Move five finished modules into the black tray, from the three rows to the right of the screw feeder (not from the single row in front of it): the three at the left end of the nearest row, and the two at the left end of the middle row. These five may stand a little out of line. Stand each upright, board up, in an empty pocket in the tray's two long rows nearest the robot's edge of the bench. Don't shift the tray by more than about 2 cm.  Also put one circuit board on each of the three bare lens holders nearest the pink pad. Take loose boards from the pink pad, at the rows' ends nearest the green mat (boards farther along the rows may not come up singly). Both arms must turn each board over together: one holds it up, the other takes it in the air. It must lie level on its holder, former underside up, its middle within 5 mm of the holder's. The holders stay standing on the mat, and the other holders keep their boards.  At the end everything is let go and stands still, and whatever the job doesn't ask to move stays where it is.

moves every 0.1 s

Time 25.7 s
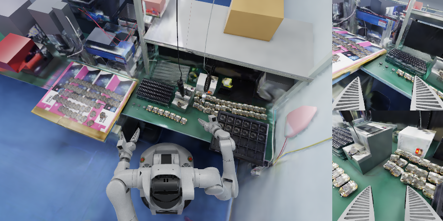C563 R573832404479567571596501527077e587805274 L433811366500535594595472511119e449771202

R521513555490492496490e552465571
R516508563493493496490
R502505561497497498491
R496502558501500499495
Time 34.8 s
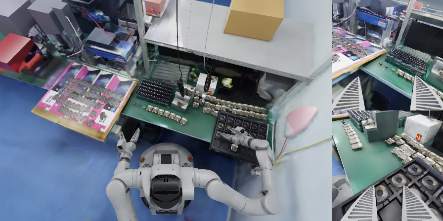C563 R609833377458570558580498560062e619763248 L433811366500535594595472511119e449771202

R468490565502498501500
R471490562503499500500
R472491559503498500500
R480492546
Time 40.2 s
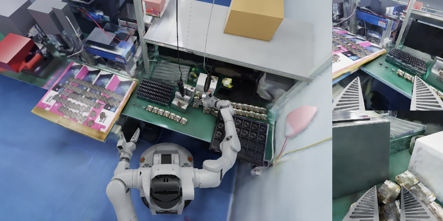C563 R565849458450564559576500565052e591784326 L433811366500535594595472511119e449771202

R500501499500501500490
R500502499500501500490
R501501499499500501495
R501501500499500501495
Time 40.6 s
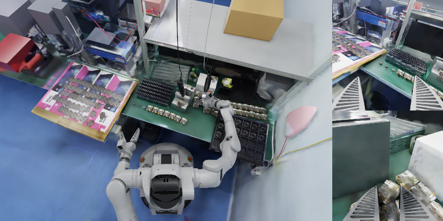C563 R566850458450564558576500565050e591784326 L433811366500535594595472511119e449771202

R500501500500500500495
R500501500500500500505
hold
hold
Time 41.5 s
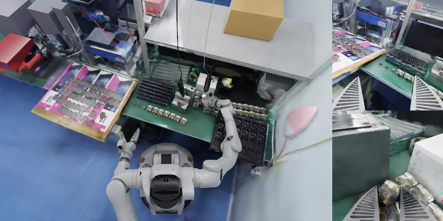C563 R566845457450564559576500565050e593783324 L433811366500535594595472511119e449771202

R505475490
R512485471500503500500
R519491457500505500500
R521502447499505499500
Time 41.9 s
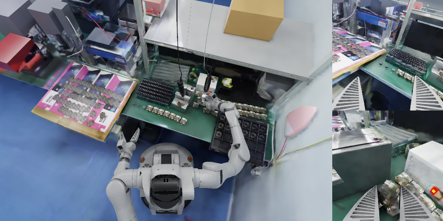C563 R571836447453562563580499560050e604784310 L433811366500535594595472511119e449771202

R520505445499504499500
R518505447498504499500
R517507449498504499500
R515507453498503500500e511497452
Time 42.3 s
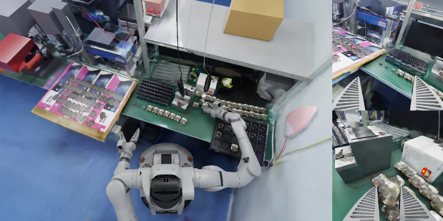C563 R580834429458562567584497555050e613782289 L433811366500535594595472511119e449771202

R513508454498503500500e506499455
R512507453498503501500
R511507451498504501500
R515506446498505501500
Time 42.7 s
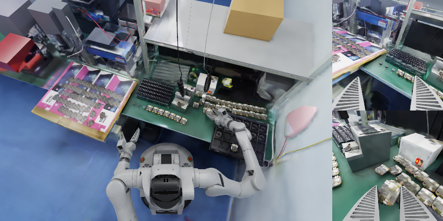C563 R587831413462561570587496550050e615781271 L433811366500535594595472511119e449771202

R516506440498505501500
R520510435498505501500
R522511433498506501500
R523511435499507500500
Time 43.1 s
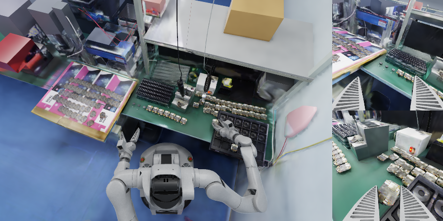C563 R597832390468561572590497543050e610780247 L433811366500535594595472511119e449771202

R523511436500507500500
R525510436500506501500
R526509437500507501500
R526508441500507500500
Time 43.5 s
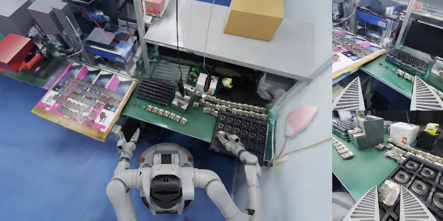C563 R605834369474561575593497535050e600777226 L433811366500535594595472511119e449771202

R524507445500506500500
R519505457500505500500
R515503468500504499500
R509501484
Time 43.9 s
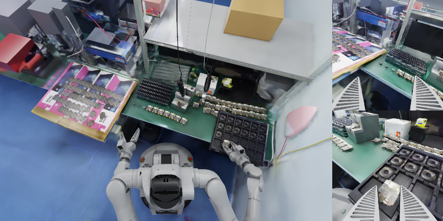C563 R613837351479561576596497529050e589771213 L433811366500535594595472511119e449771202

R504499495
R502498500
R501498500
R501498500
R502498500
hold
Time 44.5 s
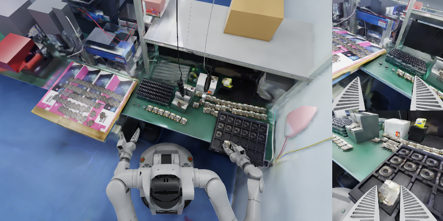C563 R613837350479561577596497528050e588771212 L433811366500535594595472511119e449771202

hold
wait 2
R500506500
R500512500
R499516500
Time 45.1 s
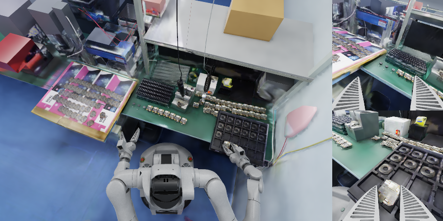C563 R614840349480561576596496529050e588772213 L433811366500535594595472511119e449771202

R500515501
R499508502501500501514
R499502503501500500510
R498500502500500500506
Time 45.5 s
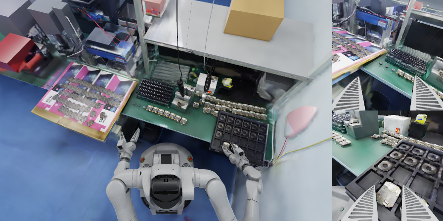C563 R614843349480561577596496529060e587773213 L433811366500535594595472511119e449771202

R498500502
hold
hold
hold
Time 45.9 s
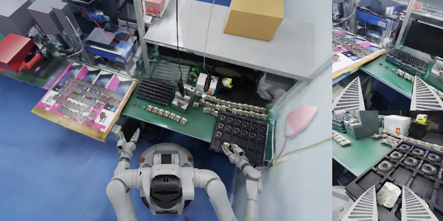C563 R614843349480561577596496529060e587773213 L433811366500535594595472511119e449771202

hold
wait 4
R499488500
R500476500
R495474514499499500500
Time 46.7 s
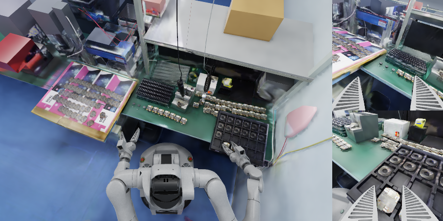C563 R614837351480561577596497528060e590772214 L433811366500535594595472511119e449771202

R487478529498497500500
R482484549498496499500
R479491560498495499500
R475494565498494499500
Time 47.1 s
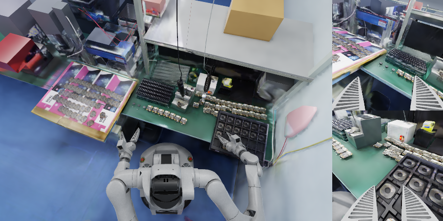C563 R606833370476564573594498533060e602775228 L433811366500535594595472511119e449771202

R478493566497495498500
R479492567498495498500
R479491568498495498500
R483492563499496498500
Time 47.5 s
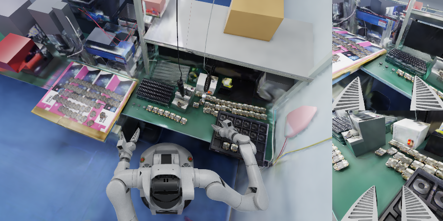C563 R595833394472568568592499539060e614779255 L433811366500535594595472511119e449771202

R487490559500496498500
R491492548500497498500
R495491542500498498500
R494494535
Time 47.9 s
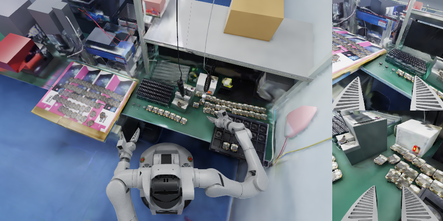C563 R589835410470570564590499543060e618776275 L433811366500535594595472511119e449771202

R496493534501499499500
R495493534500498499500
R496490536
R496486537502498499500e492506535
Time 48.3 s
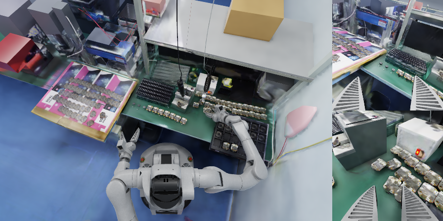C563 R585837421469573561589499546060e618775288 L433811366500535594595472511119e449771202

R494489535e488510535
R493491535501499500500
R493493534500498500500
R494491536
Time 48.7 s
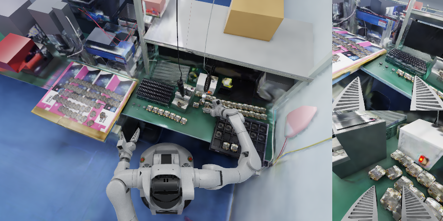C563 R582838432467574559587500549060e613777301 L433811366500535594595472511119e449771202

R493491537501499500500
R490499538500498500500
R489502541
R490503537
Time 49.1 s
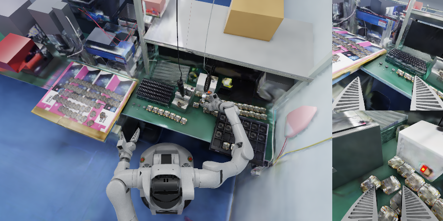C563 R578841445467575557587500550060e606779314 L433811366500535594595472511119e449771202

R491506529
R495504516
R497499507
R500498503
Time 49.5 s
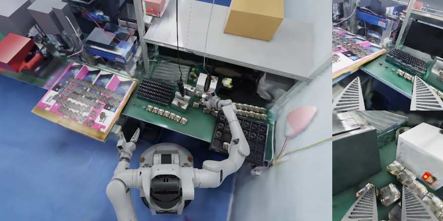C563 R576842450466574558587501550060e602779319 L433811366500535594595472511119e449771202

R501499502
hold
hold
hold
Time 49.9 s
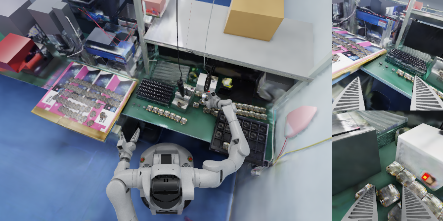C563 R576842450466574558587500550060e602779319 L433811366500535594595472511119e449771202

hold
hold
R501507500
R501513501
R500517500
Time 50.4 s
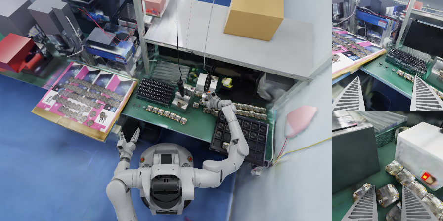C563 R576844451466573559587500550060e601780319 L433811366500535594595472511119e449771202

R499516499
R500515498
R500515498
R500511498
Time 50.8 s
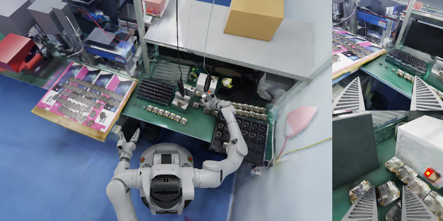C563 R576849451466573559587500550060e600782319 L433811366500535594595472511119e449771202

R499506498
R500503498499499500495
R500503498499499500495
R501499500500500500490
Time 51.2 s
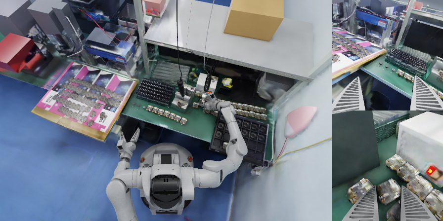C563 R576850451466574558586500551054e599782319 L433811366500535594595472511119e449771202

R500499500501500500490
R501500500500501500490
R500500499500500500495
R499500500500500500495
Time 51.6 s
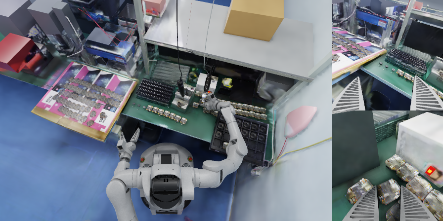C563 R576850451466574558586500551052e600782319 L433811366500535594595472511119e449771202

R499499500500500500495
R499490500500500500505
R500481500
R502476494
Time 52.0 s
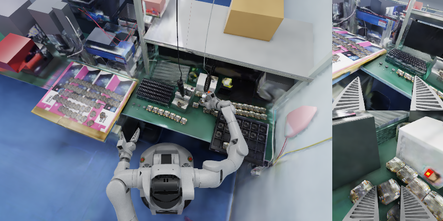C563 R576845450466574558586500551052e601781318 L433811366500535594595472511119e449771202

R503476487
R508489465
R512499447
R515508442
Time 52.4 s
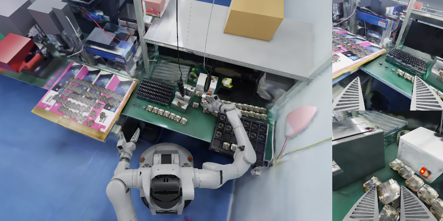C563 R579837438465572560586500550052e610778307 L433811366500535594595472511119e449771202

R516509447497499499500
R516505458
R515504465499499498500e511494468
R514502469e507497472
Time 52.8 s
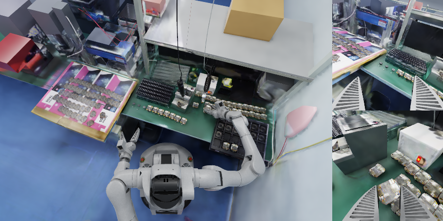C563 R585834424465572560586499551052e618774292 L433811366500535594595472511119e449771202

R513505467498498499500
R514504467498498499500
R513502469
R512505468498498500500e499505475
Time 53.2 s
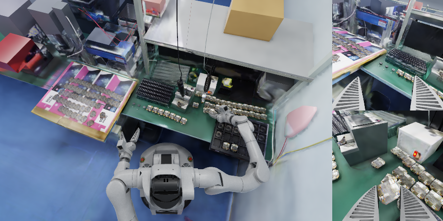C563 R592831414465572560585498552052e620772282 L433811366500535594595472511119e449771202

R513506468498497500500e497509475
R516507468
R518506469
R523508464500499499500
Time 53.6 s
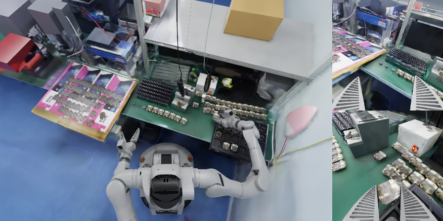C563 R598830405464572559584498554052e620774274 L433811366500535594595472511119e449771202

R528510458500498499500
R535515450
R541515447499498500500
R543515445499498499500
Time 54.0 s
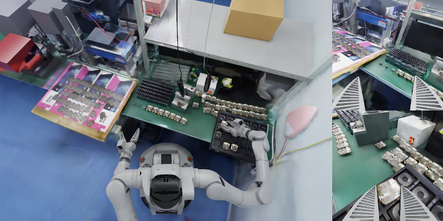C563 R614832386462572559582497557052e617774258 L433811366500535594595472511119e449771202

R544513445499498499500
R541512448
R540511451500499499500
R531509462
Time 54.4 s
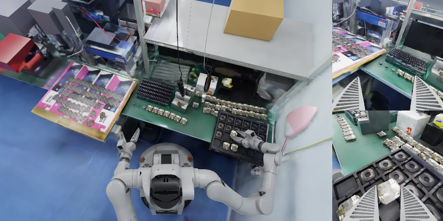C563 R629834369461572558581496559052e615774249 L433811366500535594595472511119e449771202

R523507472e503486487
R512504485e504486492
R504504493
hold
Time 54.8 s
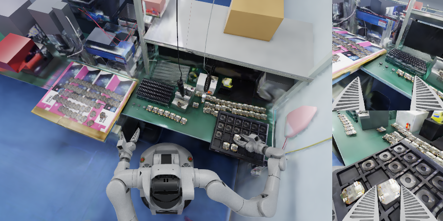C563 R635836362462572558581496559052e616771245 L433811366500535594595472511119e449771202

hold
hold
R501505501
R501511501
R500514502
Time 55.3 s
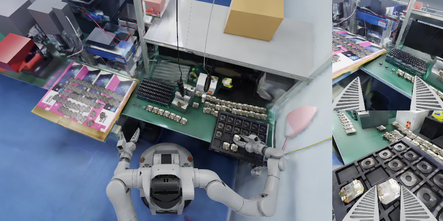C563 R635839362462572558581496559052e616771246 L433811366500535594595472511119e449771202

R501513504e504495503
R501507503501499500514e505490501
R500504498500499500510
R499503498499500500506
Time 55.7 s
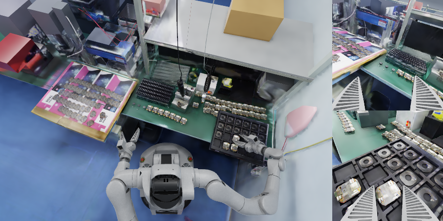C563 R636841363462572558581495559062e617769246 L433811366500535594595472511119e449771202

R499502499
hold
hold
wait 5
R499488500
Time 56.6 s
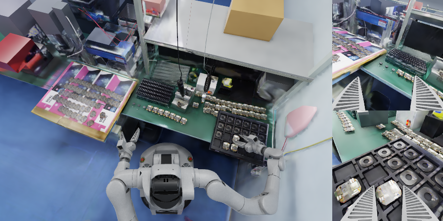C563 R635841363462572558581496559062e617769246 L433811366500535594595472511119e449771202

R499477500
R487474511
R475477520501501501500
R462485533e505492503
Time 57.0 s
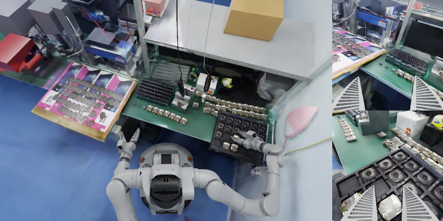C563 R628832369462571559582496558062e618766246 L433811366500535594595472511119e449771202

R455493540501501501500e506495510
R450498541501501502500
R450496544
R451494546502501501505
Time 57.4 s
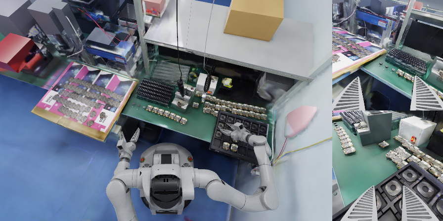C563 R608832385461570560583498556063e620766252 L433811366500535594595472511119e449771202

R451492547502501501505
R456493548503501501500
R460494550503501501500
R470494544
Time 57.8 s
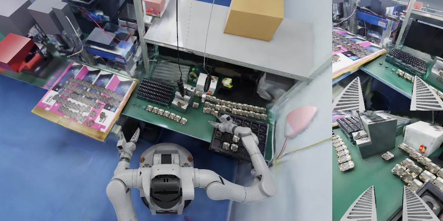C563 R590834401460568562584501554066e622766265 L433811366500535594595472511119e449771202

R480492539503500499500e502503532
R486493532503501499500e499508525
R490488532504501500500
R490490527503501500500
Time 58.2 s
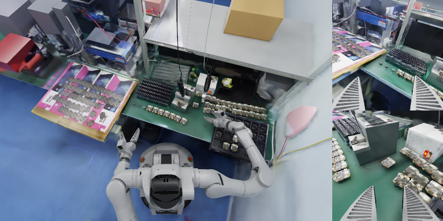C563 R583835410461568562585500553066e622768275 L433811366500535594595472511119e449771202

R492491526503501500500
R491491525503500500500e494516517
R492490525504500500500e490524517
R489487527504501501500
